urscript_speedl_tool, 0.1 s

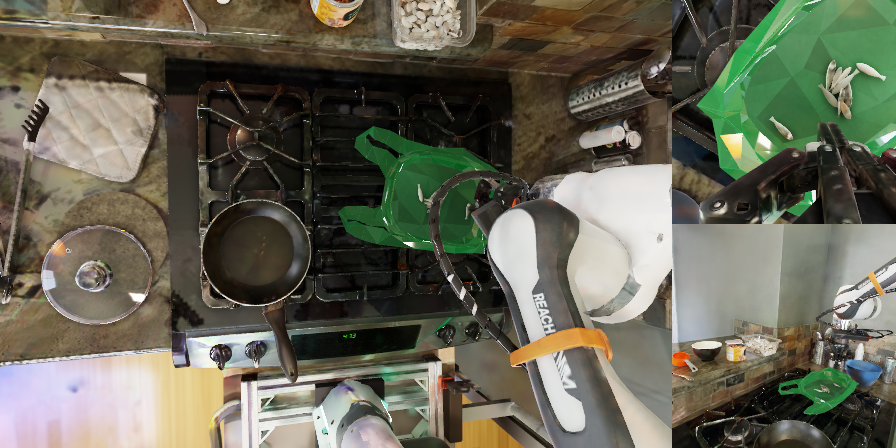R 400 599 20, -1 100 1, -59 -1 81, 3. Camera 770, 21 98 -1, 98 -21 0

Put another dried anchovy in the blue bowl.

speedl(in_tool([-0.091, -0.116, -0.001, 0.01, 0.02, -0.25]), a=5)
rq_move(254)
